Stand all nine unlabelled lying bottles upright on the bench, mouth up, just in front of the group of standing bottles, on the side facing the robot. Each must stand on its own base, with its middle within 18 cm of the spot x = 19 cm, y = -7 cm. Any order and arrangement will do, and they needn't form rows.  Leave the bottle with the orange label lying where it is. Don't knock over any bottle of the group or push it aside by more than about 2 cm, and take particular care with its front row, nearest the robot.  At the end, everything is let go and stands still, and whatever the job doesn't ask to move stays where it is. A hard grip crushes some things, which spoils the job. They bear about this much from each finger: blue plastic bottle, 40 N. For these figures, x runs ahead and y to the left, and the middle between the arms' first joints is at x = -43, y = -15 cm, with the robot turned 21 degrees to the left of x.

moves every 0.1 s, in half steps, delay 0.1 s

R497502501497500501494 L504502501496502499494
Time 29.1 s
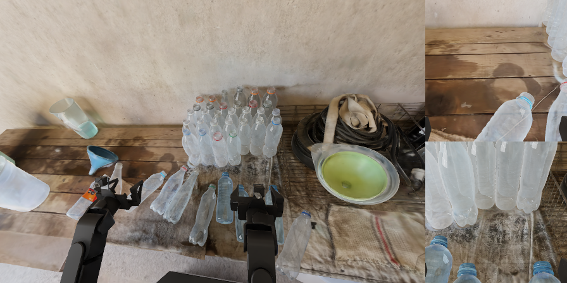C551 R517634307510535593599499489099e515648191 L405637321512538592599501487098e380647208

R491502503492498504494 L509504503492502497494
R485504506489498507488 L513504506491504497488
R485504508489498507490 L520500511489506496489
R477502513488496511494 L523498514486508497493
R472506514484494511500 L527500515483510494500
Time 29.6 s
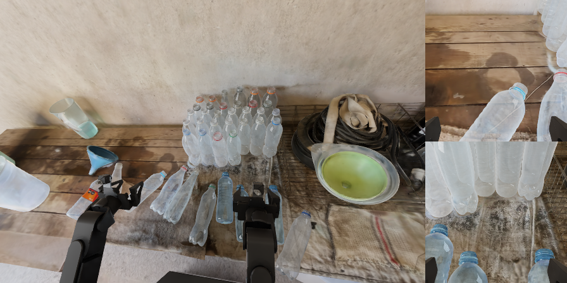C551 R516637306508547588599503489083e514648194 L408639321517549586598496482083e380647212

R468508514482494511500 L528506516480512496500
R467508516481494513500 L528510516479512499500
R465512516478492514500 L530512517477514501500
R467512516477492511500 L530510518477514501500
R466512518477492511500 L527510520477514501500
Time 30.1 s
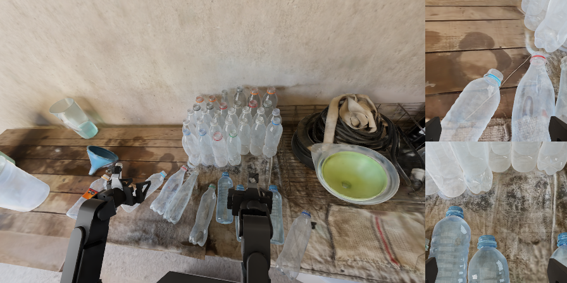C551 R510641308500565576599510492083e513647203 L416641323529565571595487473083e381646222

R462514519477492511500 L530512518475516500500
R462516519475492511500 L530516518475516504500
R463516517475492511500e511490548 L529516520475514506500
R463514517476492509500e518488548 L530516517475514506500
R465516516476488502500 L530514517477516507500e482474566
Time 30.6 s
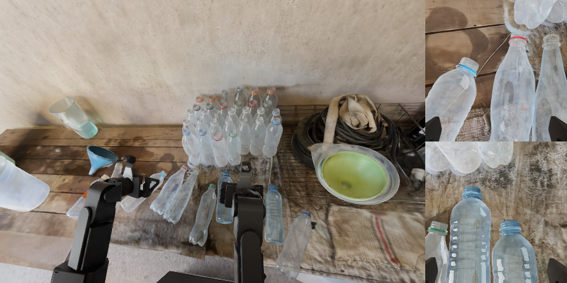C551 R502645311490580559598517494083e513646214 L424644325536579549591481464083e382643235

R476516515478492501500 L530514517478516508500e476472566
R476516515478494501500 L521516518480514514500
R472516514479494499500e533478547 L522516516481510513500
R470514515480494497500e598452559 L527516513483512513500e489470558
R485510508487492494500 L520510511490508509500e476472545
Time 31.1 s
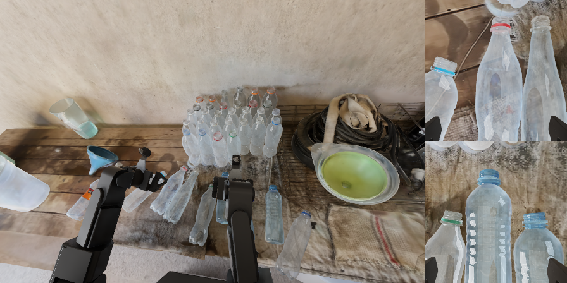C551 R494648314484588544598521494083e518642224 L431647327535588533588480457083e380639246

R509510505491494484500 L506510513496506513500
R488508504489498494500e553458543 L501512511494502513500
R483516501489492490500 L509510510494504513500e482472540
R501504509494498485500 L509506510499504516500e478468541
R494508506492502487500e542448552 L498506512501502522500
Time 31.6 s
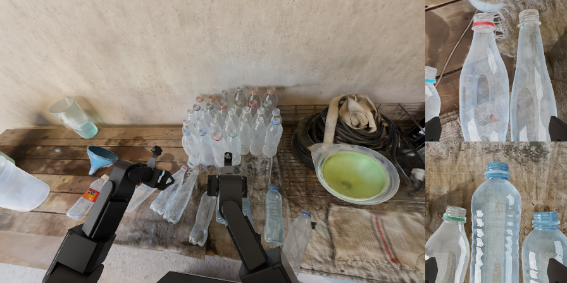C551 R494649315492592538599512493083e533632234 L435649328529592527588486454083e378634254

R491510503492498487500e540448549 L500506513502500518500
R502504507496498482500 L503506509503500516500
R497508501495500484500 L503506509503498516500e490476530
R498508499496498488500 L500504506502500513500e489478526
R504504501497498495500 L490500509503500509500
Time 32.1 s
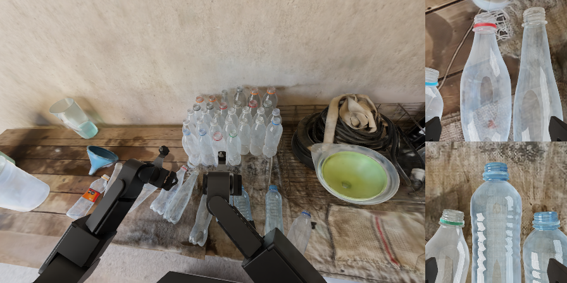C551 R491651316502594535600500494083e538623244 L438650328519594529588497453083e376630259

R507504498 L489502509
R507504498 L489502509
R507504498 L489502507
R507502498 L489502507
R504502499 L491500508
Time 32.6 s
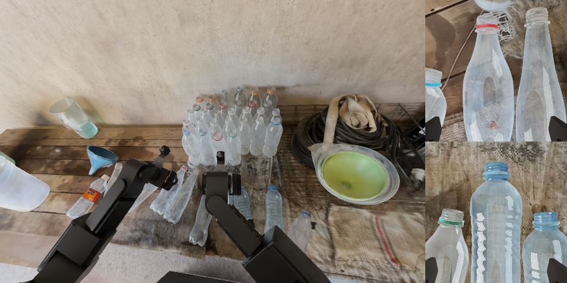C551 R492651316502594534600500493083e539622245 L437650329518594530589498454083e376629260

L494500504
hold
hold
hold
R500512500487500500494 L496514501488500504494
R500526500474500502494 L492530499477498511494
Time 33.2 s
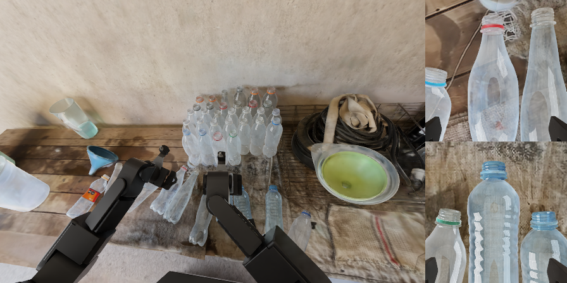C551 R490653315499596527600502493079e540619247 L437652328516596524589496455079e374624265

R513540506470500496488 L482546504472498520494e473420575
R511556504467502497488 L482560502470500521500e493430565
R509570499463502498492 L486572497467500523500
R505570497460502499500e477468543 L490576492463500521500
R496554505466500499500e469470547 L498564493467498516500e542460546
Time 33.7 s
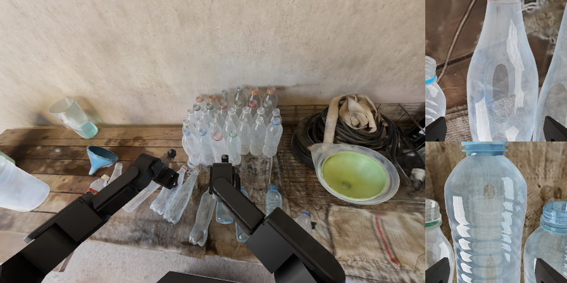C551 R492667314498600495600501492064e539611256 L431667328499600496590499456075e374612277

R501542509474498495500 L509550497472500514500
R497536501482500498500 L516536495482502509500
R494530498487502500500 L520528492486500504500
R491516497493500502500e490476522 L520516490492502499500e523476520
R492508499e496470524 L523506493e518470523
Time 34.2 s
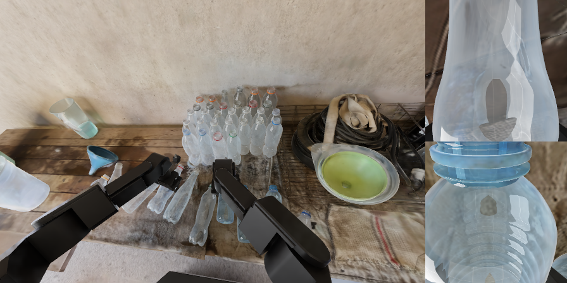C551 R491674314496598481600502492064e535607262 L432675327494598483590498457075e379607283

R504498506501494492494 L512494502501506503494
R503498503501500498494 L516496497498502499494
R503504499501500498488 L515502492498502499488
R501504498501500498488 L515500494499502497488
R501504498500500500488 L513500494499502497488
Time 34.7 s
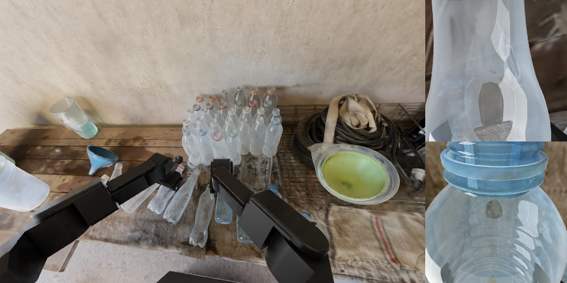C551 R491673315498598482600500492056e534604264 L432674328493599484590500456058e380604285

R499502497500500500488 L510500495499502497488
R500502500500500500494 L509500497499500497488
R500500500500498500494 L508500496499500497488
R500500500500500500494 L508500496498500499494
R500500500500500500504 L508500496500500500494
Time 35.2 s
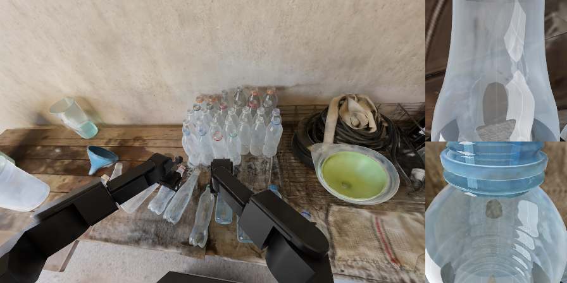C551 R491673315498598482600500492056e535604264 L432674328493598484590499456055e380604285

R500488500 L509488497503502499494
R501476498504500499500 L509476497503502497504
R501454496517500499500 L506450496515502492500
R497430497528496497500e547460497 L499430497525502487500e438464502
R487412494536492499500e553450499 L488412498533502484500e416454499
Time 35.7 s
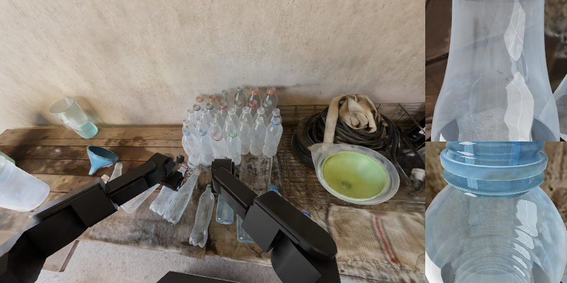C551 R494665314501600494599499488056e540601262 L436665326501600494590497457055e375601284

R484398492539490498500 L472404501538504487500
R482410492538490500500 L489412494537506485500
R481428487535490501500 L498424489533504484500
R487458489521494501500e516474501 L499456489518504489500e466476495
R489482490506494502500e506478506 L492484493505502497500e480480502
